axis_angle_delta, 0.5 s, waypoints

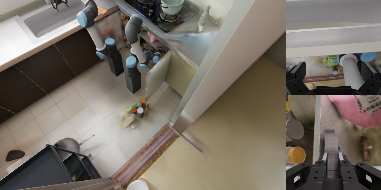R 422 -208 45, 74 52 -42, 50 -1 87, 14. L -247 527 496, 5 -46 -89, 100 -4 8, 85. Camera -623 -1073 1486, 30 33 -89, 75 -66 0

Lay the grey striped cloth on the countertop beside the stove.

right position: -8.0 -3.7 2.3; rotation: -0.51 0.86 -0.05 31.2; gripper: 0.0
left position: 0.0 0.0 0.0
